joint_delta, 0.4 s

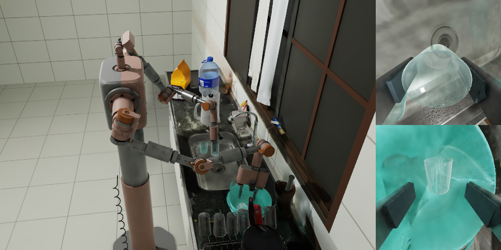R joints 160 -77 -122 -32 21 111 102, 572 -431 204, -22 -24 -95, -96 19 18, 66. L joints -123 -89 143 -69 -40 74 -28, 526 96 109, 1 -35 -94, -31 -89 33, 55. Camera 111 -1550 1445, 12 82 -56, 99 -14 0

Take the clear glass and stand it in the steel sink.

R483483534516441480487499 L485483532537537523477495
